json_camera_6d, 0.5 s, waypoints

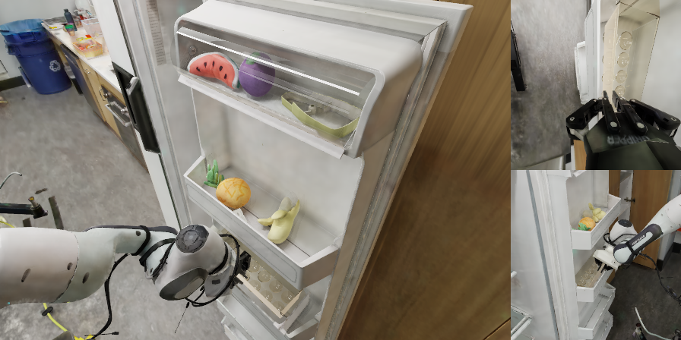R -42 332 904, 27 54 80, 65 -71 27, 16. Camera 915, -3 -76 -65
{"arm": {"position": [-0.042, 0.332, 0.904], "rotation": [-0.711, -0.447, 0.542, 0.650, -0.711, 0.266], "gripper": 0.016}}

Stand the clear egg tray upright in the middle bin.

{"arm": {"position": [-0.050, 0.331, 0.902], "rotation": [-0.693, -0.460, 0.556, 0.667, -0.701, 0.253], "gripper": 0.015}}
